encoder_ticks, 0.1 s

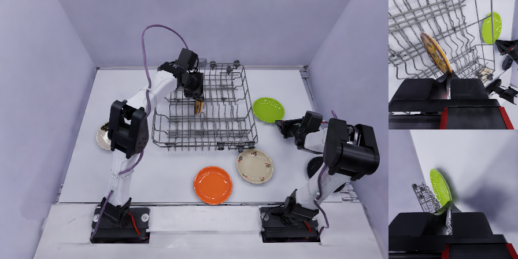R joints -17 103 34 31 -14 71, 404 -351 28, 80 0 -60, -60 -15 -79, 4. L joints -27 129 118 -44 17 -17, 457 5 136, 35 -51 -79, -34 -85 40, 4. Camera -117 47 858, 50 -1 -86, -1 -100 1
1850,3225,2439,2401,1887,2856,4,1738,3513,3389,1542,2238,1853,4

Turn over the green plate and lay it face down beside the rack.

1847,3197,2453,2371,1880,2854,0,1736,3514,3375,1553,2237,1850,22
